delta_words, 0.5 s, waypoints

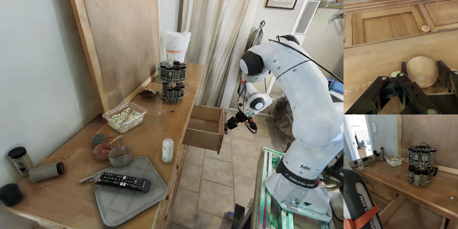R 417 703 955, -64 77 2, -25 -18 -95, 46. Camera 515, 3 54 84, 100 -5 0

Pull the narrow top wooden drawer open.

R right 20 up 4 near 6 tipright 1 open 18
